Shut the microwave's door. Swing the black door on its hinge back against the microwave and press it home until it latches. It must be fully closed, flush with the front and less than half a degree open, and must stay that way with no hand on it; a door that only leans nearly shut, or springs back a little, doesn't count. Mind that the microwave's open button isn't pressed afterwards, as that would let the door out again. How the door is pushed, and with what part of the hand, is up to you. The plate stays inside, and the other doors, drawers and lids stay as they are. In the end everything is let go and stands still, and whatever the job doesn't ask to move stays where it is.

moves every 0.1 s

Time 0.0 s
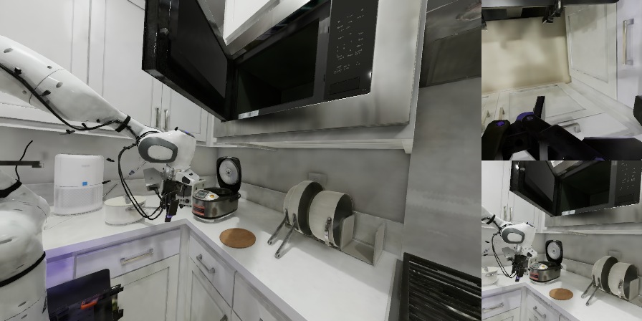C503 R428575405474595514442473577087e357478320

R501483499501503494460
R502465499502506489460
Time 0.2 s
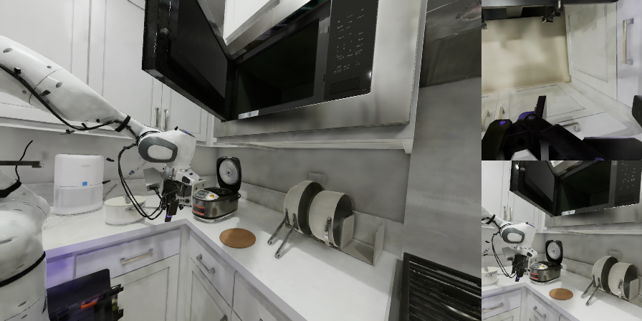C503 R428573405475596515442473577080e356478320

R503445497503509482460
R503430492504512477460
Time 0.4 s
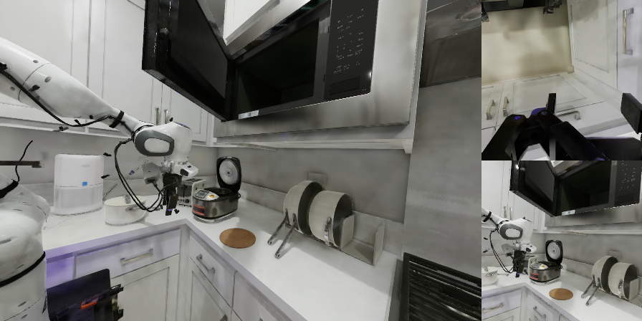C503 R429566407483597517443476579062e351480317

R501423487504513475460
R499421482504514474460
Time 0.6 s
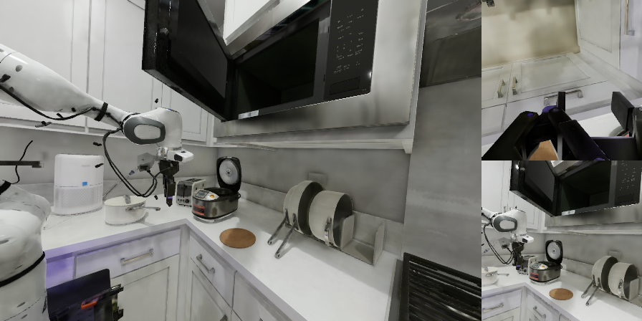C503 R430555406496598520445481581044e343484312

R497422477504515474460
R496424475503515475460
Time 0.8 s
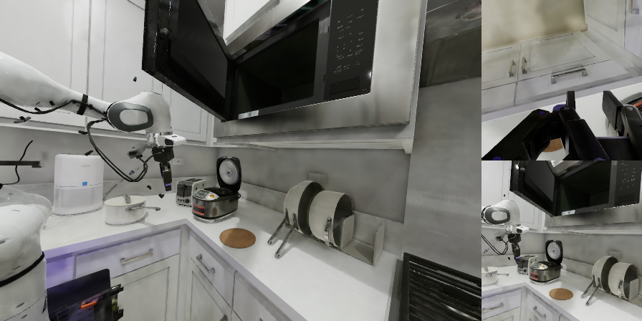C503 R430543405510597523448485584026e335489308

R496425472503515476469
R497425471503515476478
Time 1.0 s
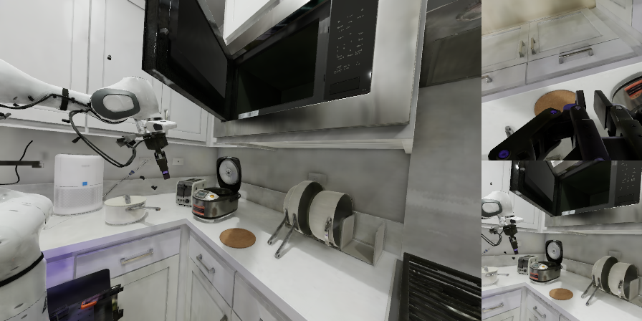C503 R430532402524594525452489587008e328495305

R498426469503515477487
R498426467502514477500
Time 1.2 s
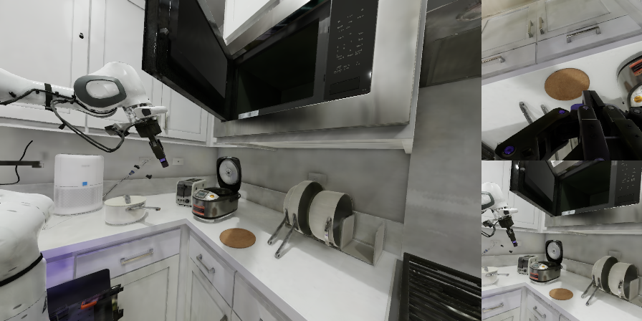C503 R430520399536590525457492590000e322500304

R498427465502514478500
R498427464502514478500
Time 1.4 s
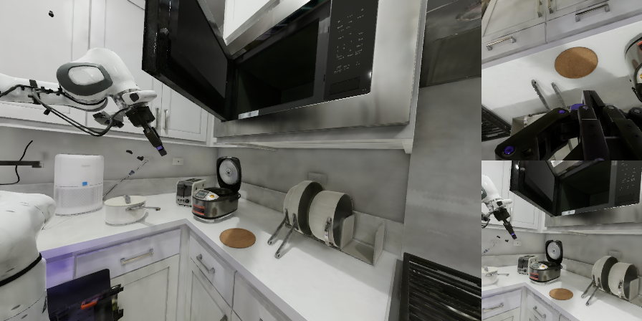C503 R430509394548584525461495592000e317504304

R498428463502514479500
R498429462502514480500
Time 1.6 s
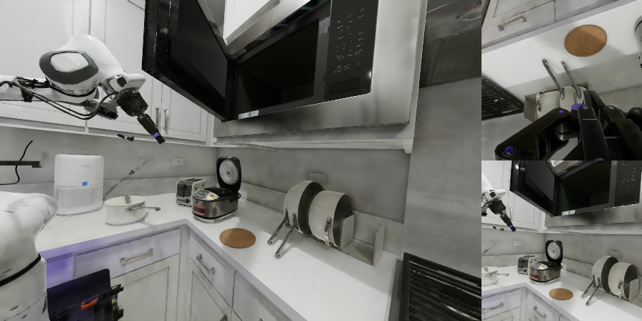C503 R430498390559578523466497594000e313508305

R499430460501513482500
R501431459501513483500
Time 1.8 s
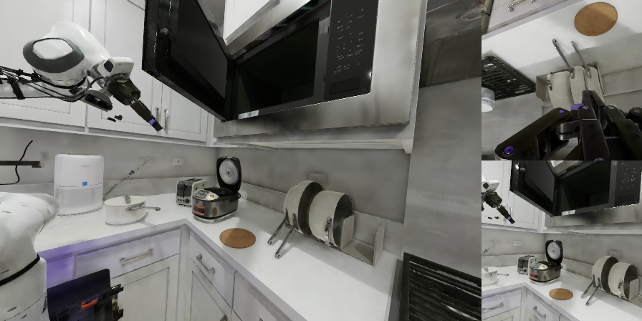C503 R429487385567571521471498596000e310511306

R504432457501512484500
R507433456501512484500
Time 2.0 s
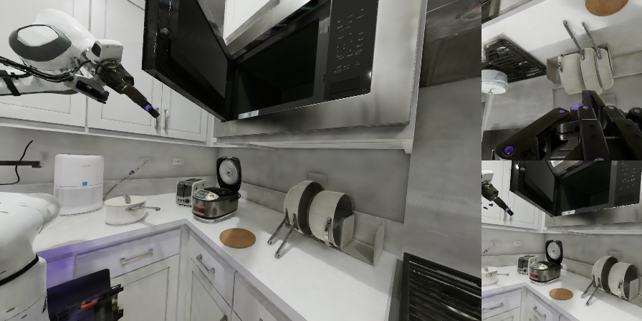C503 R430477379574565518477500597000e309512308

R513435453502511485500
R519436453502510486500
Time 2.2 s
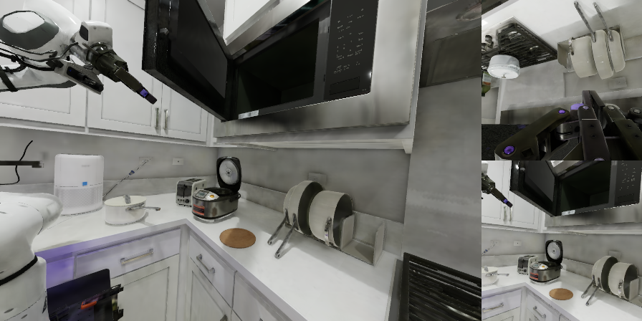C503 R431467372580558515482499598000e307512310

R527443454501508488500
R533450457500506489500
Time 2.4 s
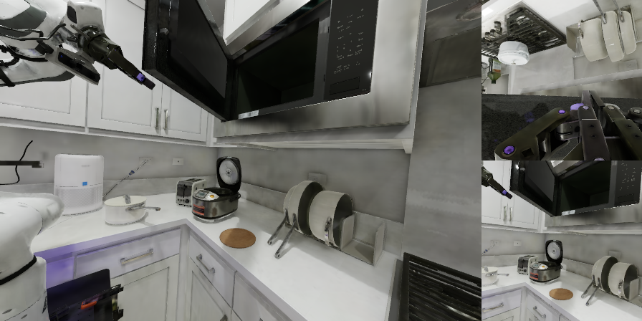C503 R433459366584552513486498599000e307511311

R542462465499505491500
R548472472499504493500
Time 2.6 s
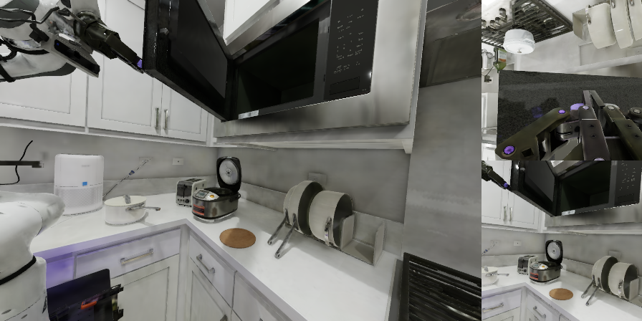C503 R438454360587548512488497599000e308510312

R538483483498503496500
R539490487497501498500
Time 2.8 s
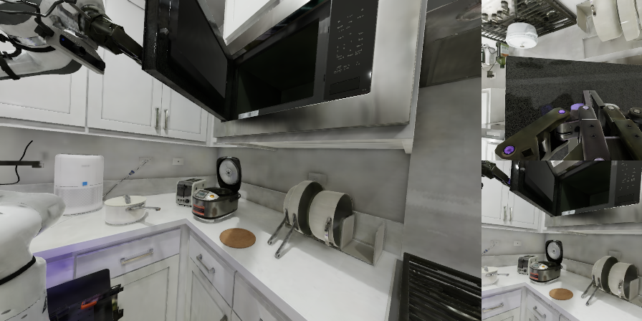C503 R444452358588546511489497599000e310507313

R541492488497500498500
R547494486497498498500
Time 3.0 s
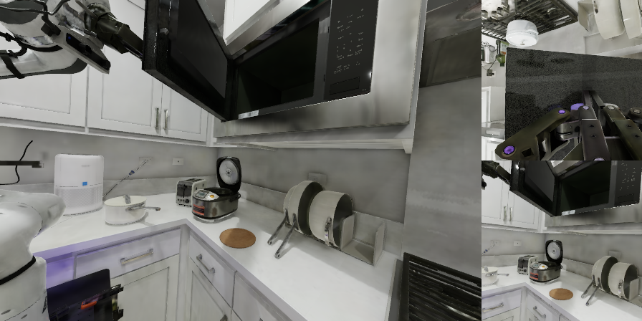C503 R449451357588546511489497599000e312505313

R552495486497496499500
R544496489497497499500
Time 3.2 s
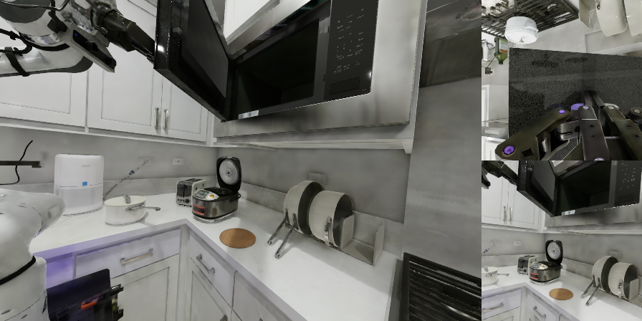C503 R455451354588545512488497599000e314502313

R545496493497496500500
R546495496497495500500
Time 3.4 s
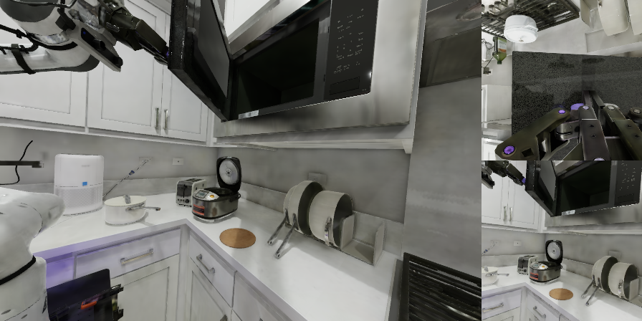C503 R460451353588545513487497599000e316500313

R543495497497494499500
R547495499498493499500
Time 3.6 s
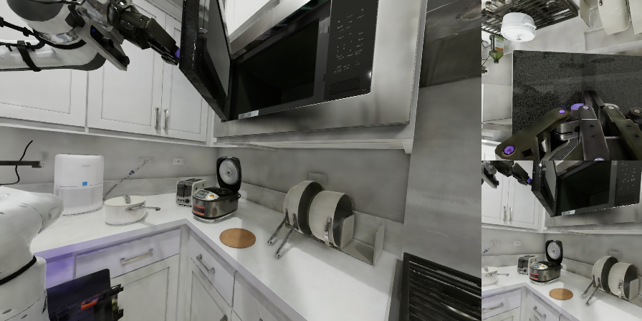C503 R467451352588545515484498599000e321497312

R550496500498493499500
R548496501498493500500
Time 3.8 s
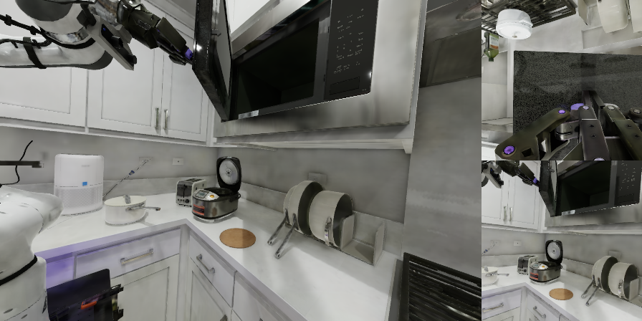C503 R472451352588545517482498598000e324495311

R551496504498493500500
R552495506498493500500
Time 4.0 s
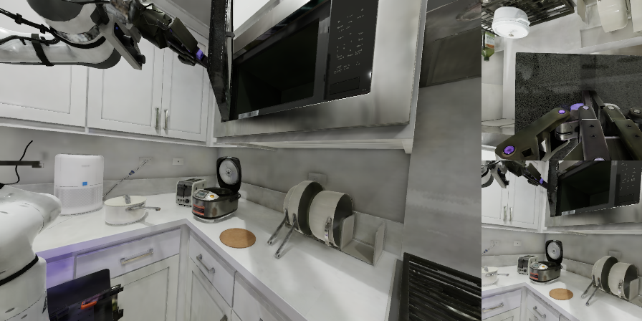C503 R480452352587545519479498598000e330491311

R550494507498493500500
R551494510498493500500
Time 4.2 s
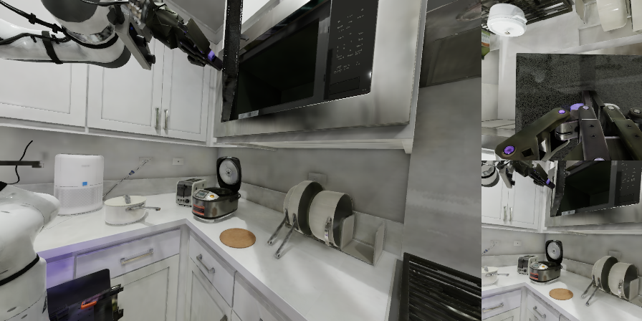C503 R487452352586546521477498597000e335488310

R552494511498493499500
R549494512499493499500
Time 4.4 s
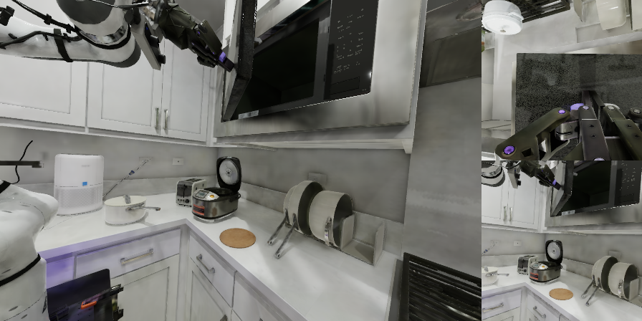C503 R493451353586546523475499597000e340486311

R550495514499493499500
R551495515499493499500
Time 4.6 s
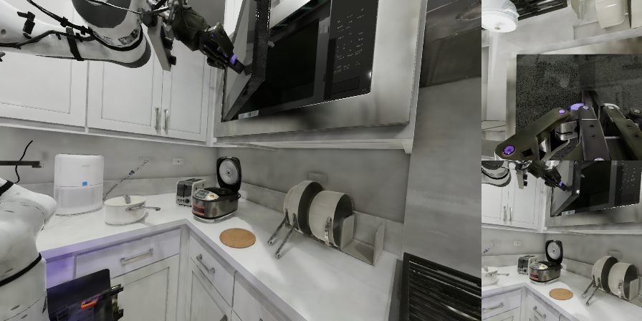C503 R500452355585546526472498596000e346483312

R548495515499493499500
R549494518498493499500
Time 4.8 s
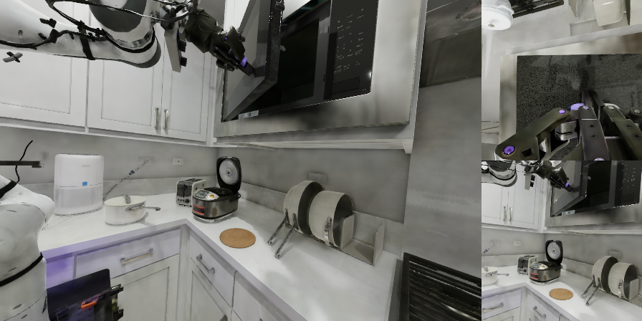C503 R506452356585546528469498595000e351481313

R550494520498493499500
R548494520498494499500
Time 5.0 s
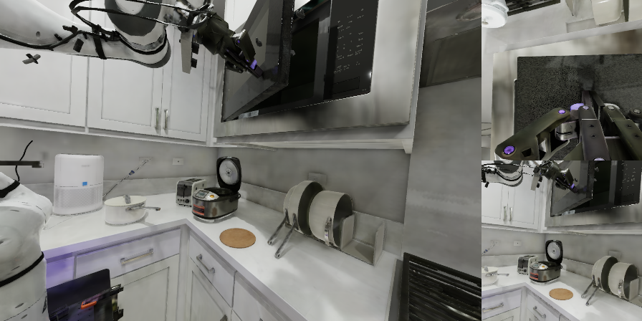C503 R511452358584546530467498594000e356480314

R549494522499494499500
R547494523498494499500
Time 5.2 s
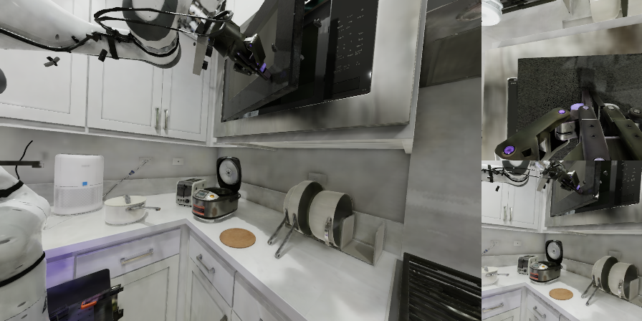C503 R517452361583546532465498594000e361479316

R543493522498494499500
R534493517498495498500
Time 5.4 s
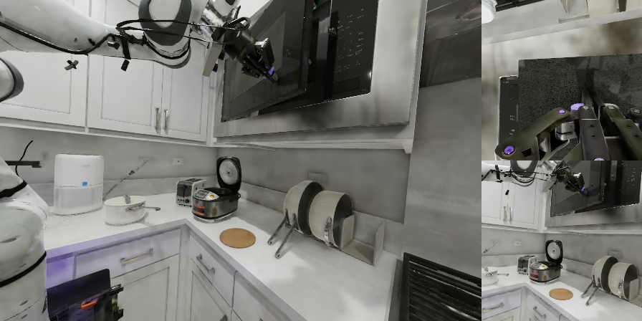C503 R523452364582546534462498593000e367477318

R528493515498496498500
R523493514498496498500
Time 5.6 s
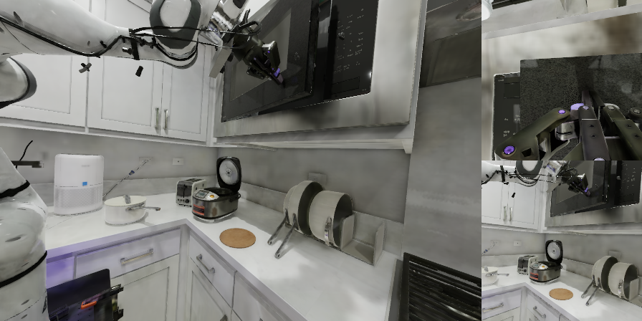C503 R528452366581546536461498592000e372477321

R520494513498497498500
R518495512498497499500
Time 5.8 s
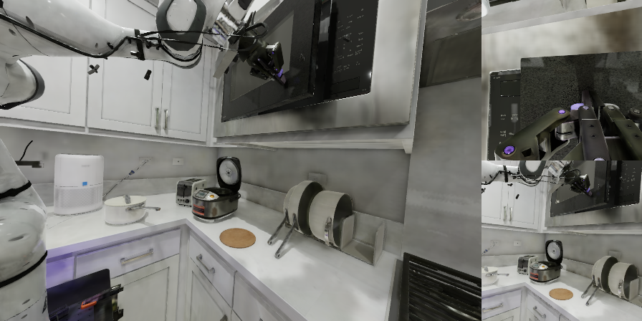C503 R530451367581546536460498592000e374476323

R516496511499497499500
R514496510499497499500
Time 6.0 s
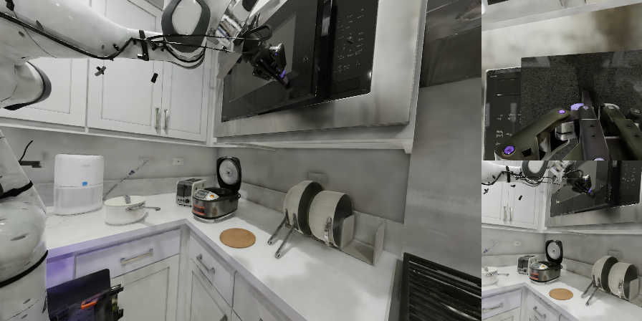C503 R532451369581545537459498591000e376476325

R513497509498497499500
R512497509498497499500
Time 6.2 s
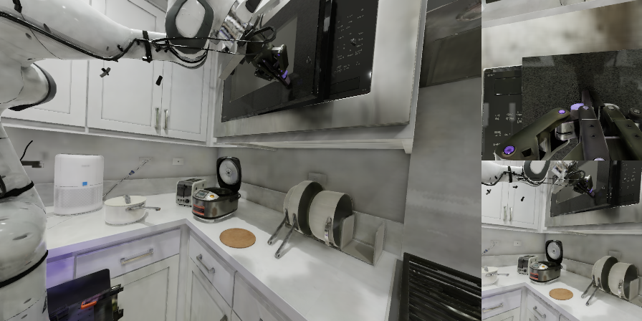C503 R534451369581545538459498591000e377476326

R511497509498497499500
R508498508498498500500
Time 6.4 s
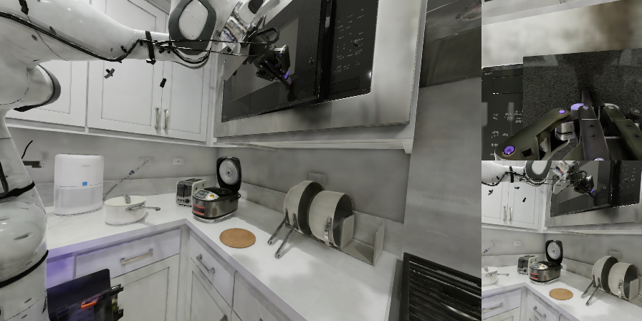C503 R535451370581545538458498591000e378476327

R506498506
R503498505
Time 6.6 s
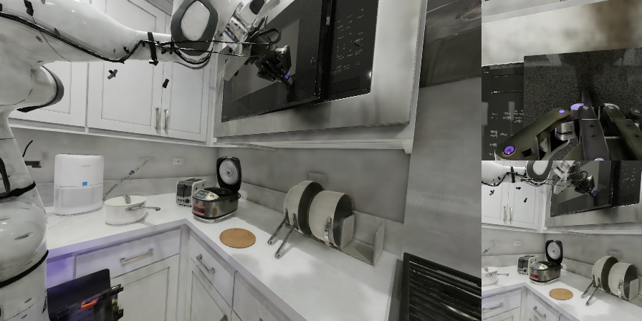C503 R536450370581545538459499591000e379476328

R502499504
R501499504
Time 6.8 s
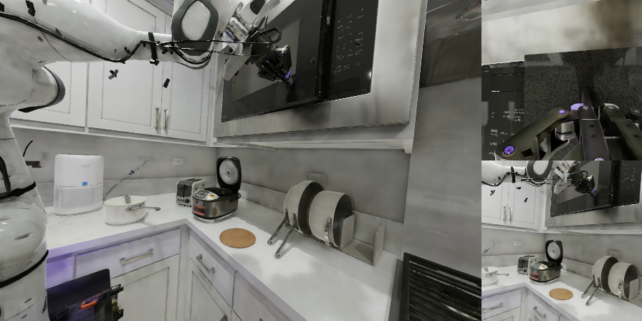C503 R536450371581545537459499591000e379476328

R501500504
R501500504
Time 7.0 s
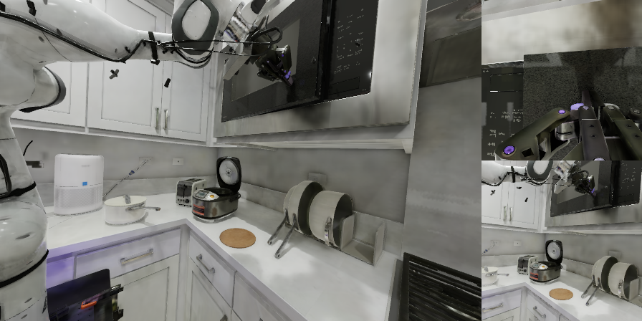C503 R536450371581545538458499591000e380476328

R501500503
hold
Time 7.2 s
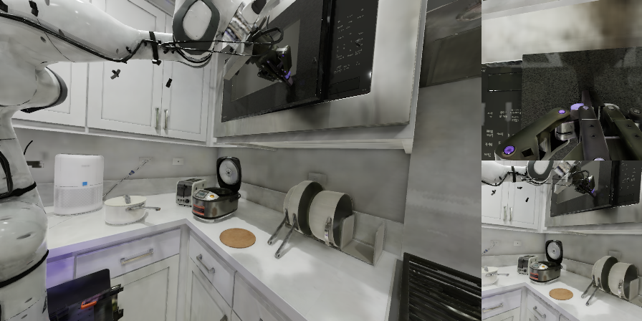C503 R536450371580546538457500590000e380476329

hold
hold
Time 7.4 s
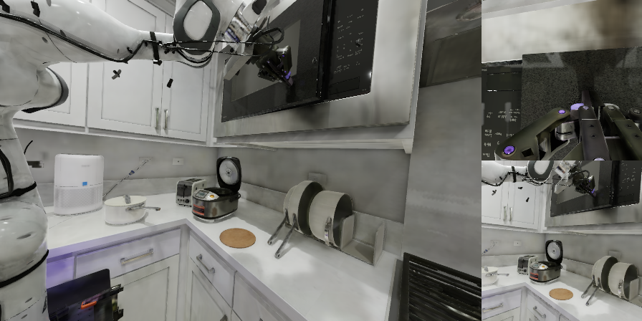C503 R536450372580546538457500590000e380476329

hold
hold
R506500505
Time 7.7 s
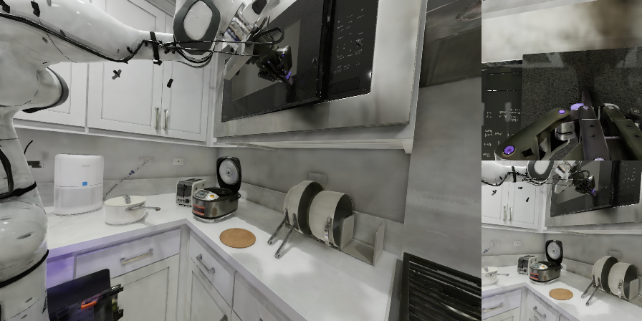C503 R536450372580546538457500590000e381476329

R511500510
R512500511
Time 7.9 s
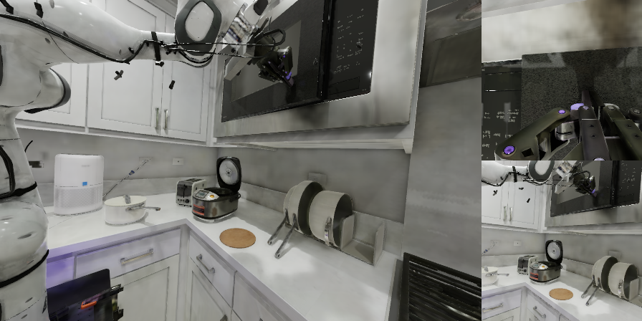C503 R537450373580546539456499590000e381476330

R514500513
R514500512
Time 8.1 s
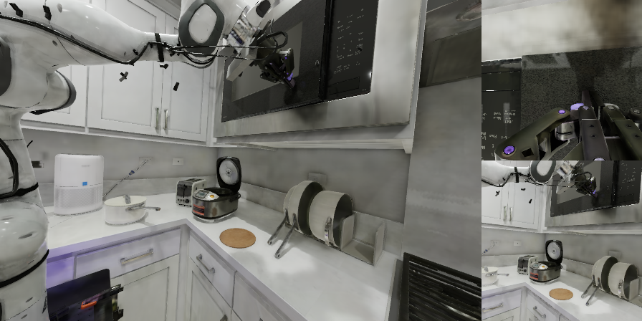C503 R538450374580546539456499590000e383476331

R514500513
R515500514
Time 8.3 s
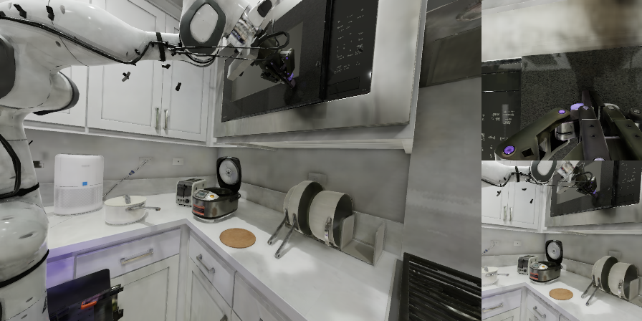C503 R539450374579547540456499590000e384476332

R516500515
R517500516
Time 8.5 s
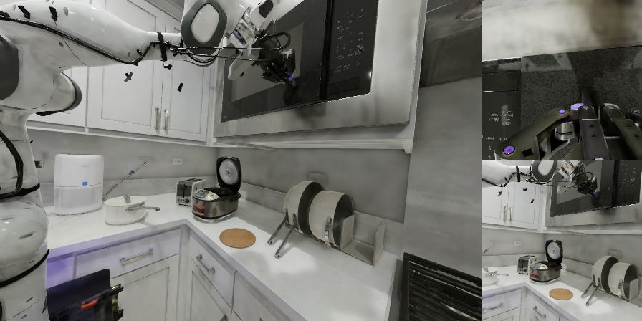C503 R539450374579547540455499590000e384476333

R518500517
R519500518500502497500
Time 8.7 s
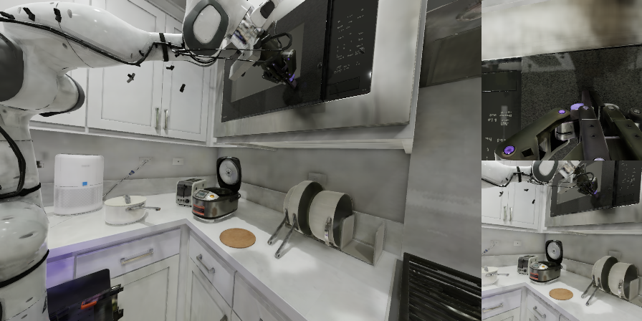C503 R540450375579547540455499589000e385476334

R517500517500502497500
R515500515500502497500
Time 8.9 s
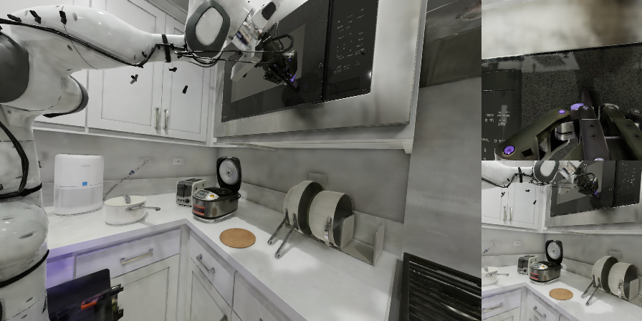C503 R541450376579547540455499590000e386476335

R513500513
R511500512
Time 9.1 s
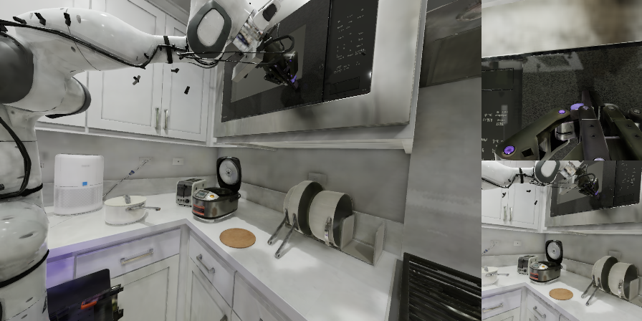C503 R542450377579547539456499590000e387477336

R509500510
R508500510
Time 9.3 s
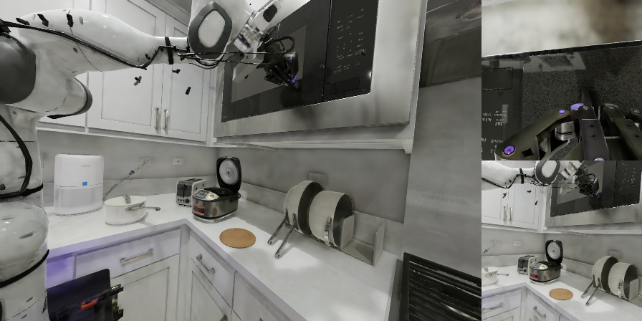C503 R543450377579547539456500590000e387477337

R507500509
R506500508
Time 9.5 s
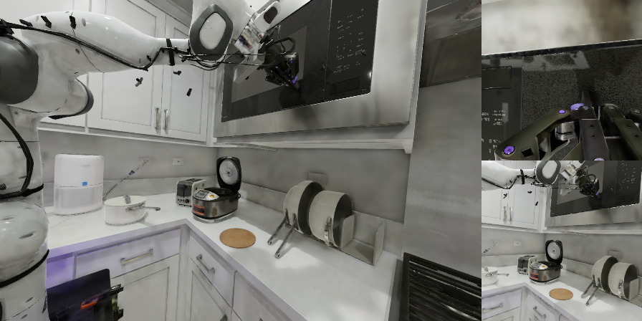C503 R543450378580546539456500590000e387477337

R505500506
R505500506
R505500506
R505500506
R505500506
R505500506
R505500506
R505500506
R505500506
R505500506
R496500498
R487500490
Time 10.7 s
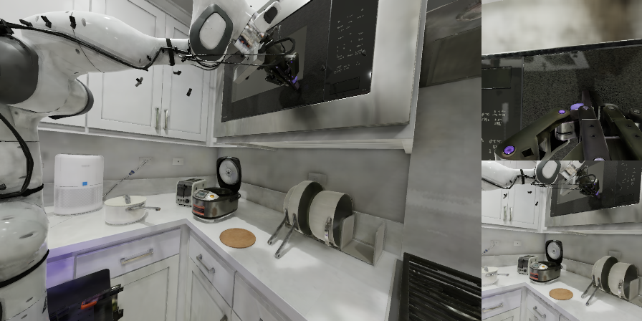C503 R543450377580546539456500590000e387477337

R477496480500500499540
R468493473501500500540
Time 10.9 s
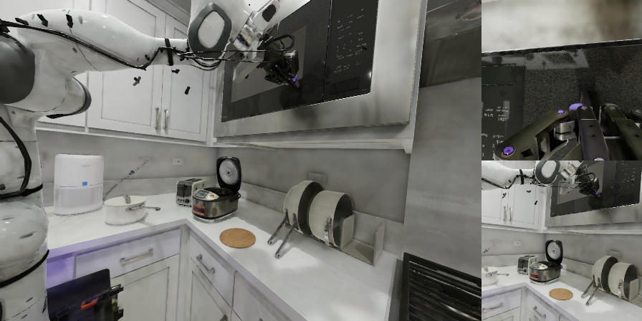C503 R542449376581546538457502590006e386476336

R463492470502500501540
R467495475502500501540
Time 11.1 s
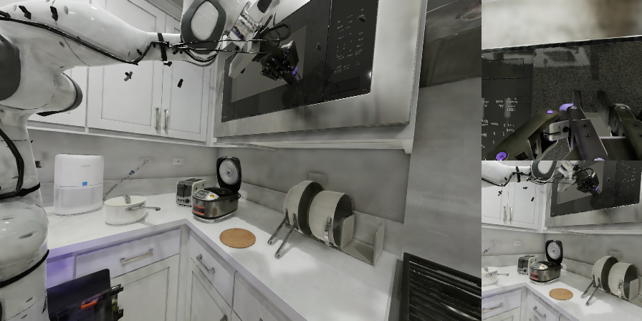C503 R539446372581544538457502590023e384476332

R463490472502499502540
R459484469501500503540
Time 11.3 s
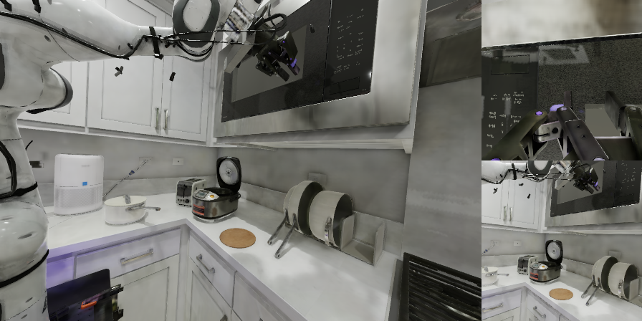C503 R536444370581544538457502590040e381476329

R465488473501500503540
R473493480501500503540
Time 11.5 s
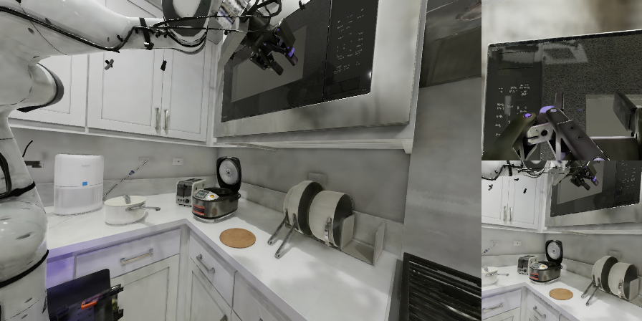C503 R533441367581544539456501590052e379476327

R482500487501501503534
R488506491500501503526
